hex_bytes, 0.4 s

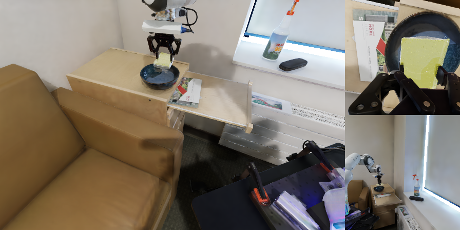R -20 338 708, 1 100 3, -98 0 18, 60. Camera 466, 3 69 72, 100 -5 0

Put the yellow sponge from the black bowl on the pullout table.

7985CE7DD800800800C9B
